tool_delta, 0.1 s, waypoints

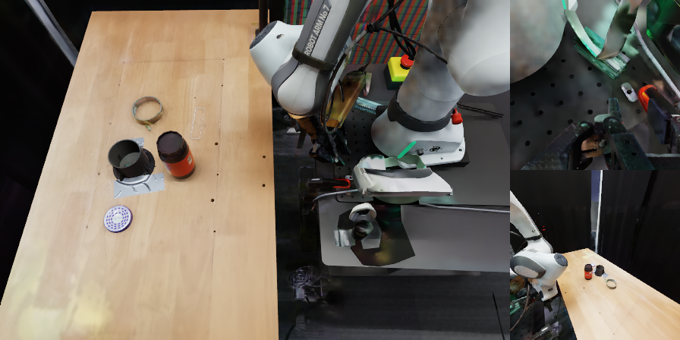R 200 691 370, 57 75 -35, -50 -2 -87, 32. Camera 747, -1 90 44, 100 1 0

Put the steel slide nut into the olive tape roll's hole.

R501500507496505507500
